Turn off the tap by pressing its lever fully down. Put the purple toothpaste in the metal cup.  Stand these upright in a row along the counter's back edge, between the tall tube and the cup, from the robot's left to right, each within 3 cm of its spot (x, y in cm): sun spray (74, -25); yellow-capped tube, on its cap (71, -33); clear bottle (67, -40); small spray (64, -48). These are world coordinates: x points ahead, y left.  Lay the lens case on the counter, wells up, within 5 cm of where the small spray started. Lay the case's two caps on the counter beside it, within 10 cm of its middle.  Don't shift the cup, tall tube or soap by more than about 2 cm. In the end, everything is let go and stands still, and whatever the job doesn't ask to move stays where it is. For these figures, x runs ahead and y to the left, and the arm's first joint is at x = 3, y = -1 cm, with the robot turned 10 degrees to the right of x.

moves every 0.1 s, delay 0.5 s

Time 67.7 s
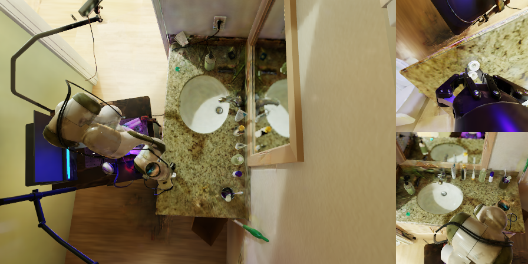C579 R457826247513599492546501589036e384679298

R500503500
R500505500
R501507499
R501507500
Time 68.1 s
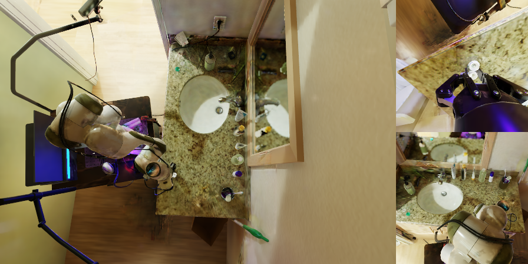C579 R457826247513599492546501589036e386679297

R501506500
R501506500
R501507500
R500500500
R500500500
hold
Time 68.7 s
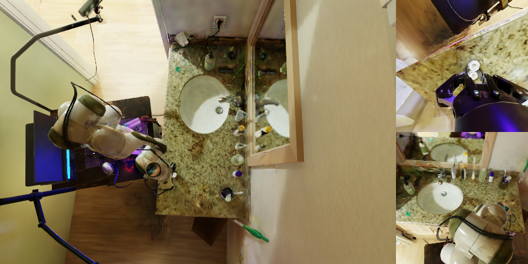C579 R457828247513599492546501589036e388679296

hold
hold
hold
R500500500500500499514
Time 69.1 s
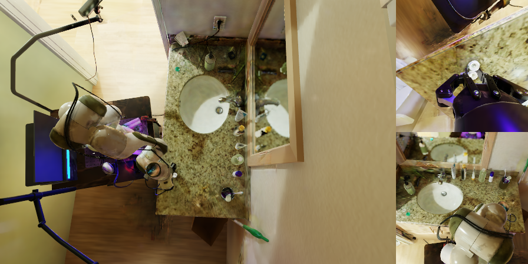C579 R458828247514599492546501589036e389679296

R500499500500500499513
R500499500500500499513
R500498500500500500506
R500490500
R500482500
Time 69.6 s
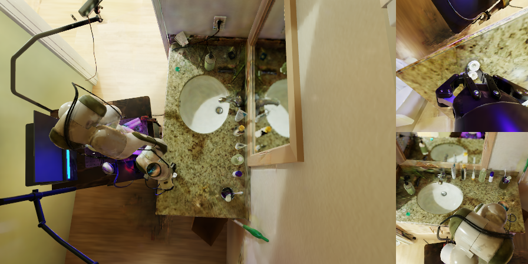C579 R458828247514599492546501589036e389679296

R500466505500499500500
R500458511500497500500
R502469538500491500500
R503487559500486500500
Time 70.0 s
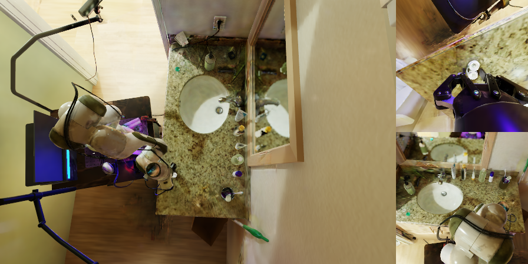C579 R458827247514599492546500589049e385679297

R506500571500485500500
R507497567500485499500
R506496565501485500500
R505497568501484500500
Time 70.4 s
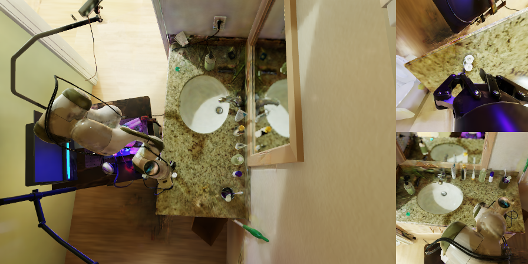C579 R459812253515599493540501592048e372678303

R506497567500484500500
R507497567500485500500
R506498567501485500500
R507498567501485500500
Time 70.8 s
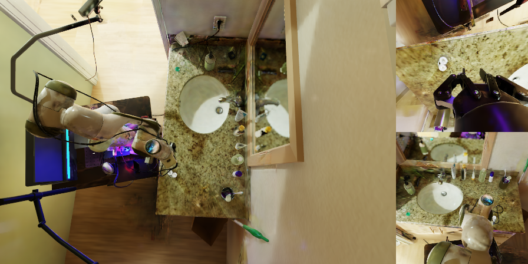C579 R461812282516599497517501599048e362678308

R507498567501485500500
R508498567500485500500
R507498567501484500500
R507498567501484500500
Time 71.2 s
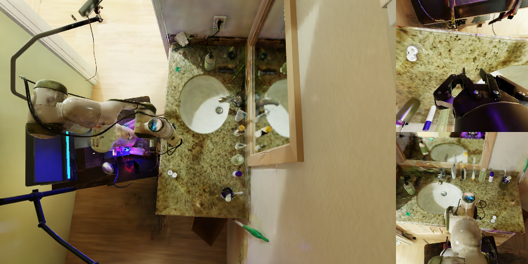C579 R464811311516599500492501600048e360679308

R508498567501485500500
R508498567500485500500
R507499567500485501500
R506499566500485501500
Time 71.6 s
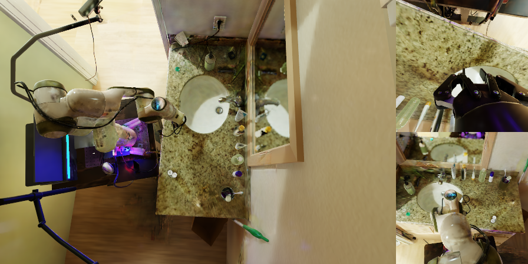C579 R466810339516599504469501595048e366678309

R506498567500485501500
R505498567500486500500
R503499567500487500500
R501499567500487500500
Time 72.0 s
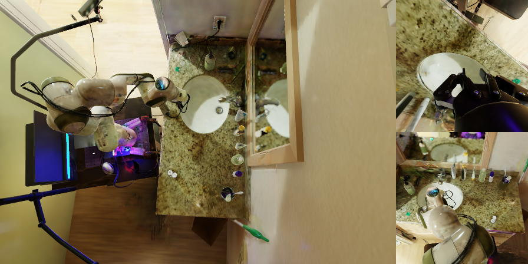C579 R468809367514599508447500585048e378678314

R500499567500487501500
R500499568500488501500
R500499563500489501500
R499500559500490500500
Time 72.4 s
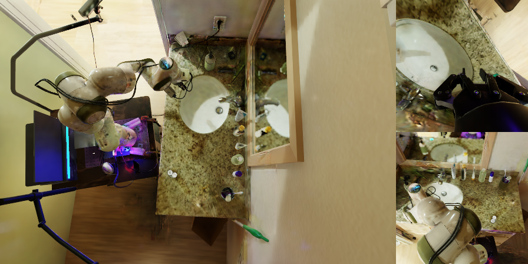C579 R470808396512599511430500571048e391681322

R499499544500493500500
R498499534500495500500
R500499516
R500499505
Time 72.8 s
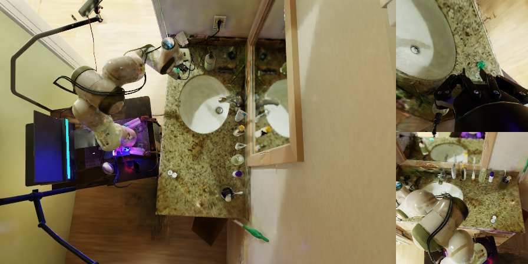C579 R469808424509599513418500557048e402686331

hold
hold
hold
hold
